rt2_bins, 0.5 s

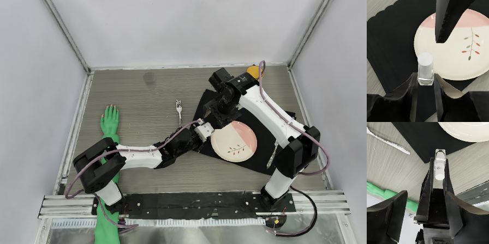R 277 -83 197, 17 13 -98, -80 -56 -21, 53. L 258 -67 109, 56 -77 -31, -82 -55 -14, 20. Camera -160 14 945, 50 2 -86, -1 -100 -3

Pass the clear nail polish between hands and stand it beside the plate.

0 131 133 97 128 129 128 95 128 128 128 128 128 128 255
